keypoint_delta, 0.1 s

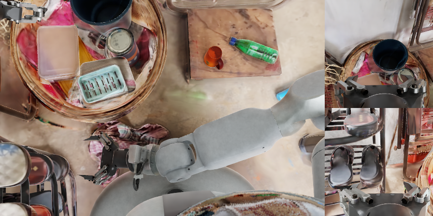R -226 956 103, -88 48 7, 8 0 100, 96. L -309 678 415, 12 81 57, 97 2 -24, 97. Camera 1230, 0 97 25, 100 0 0

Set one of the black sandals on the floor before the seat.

R493501496502501489497501498
